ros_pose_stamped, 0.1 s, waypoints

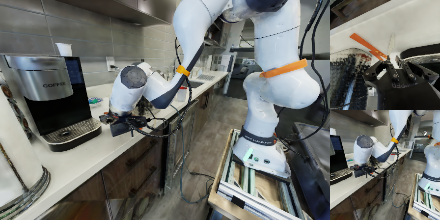R 568 330 48, 65 -20 -73, 31 95 1, 27. Camera 90 635 354, 49 -77 -40, -83 -55 5
pose: {position: {x: 0.5683, y: 0.3299, z: 0.0480}, orientation: {x: 0.146, y: 0.919, z: -0.050, w: 0.363}}
gripper: {position: 0.0266}

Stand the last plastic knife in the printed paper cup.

pose: {position: {x: 0.5716, y: 0.3238, z: 0.0368}, orientation: {x: 0.149, y: 0.914, z: -0.061, w: 0.373}}
gripper: {position: 0.0260}
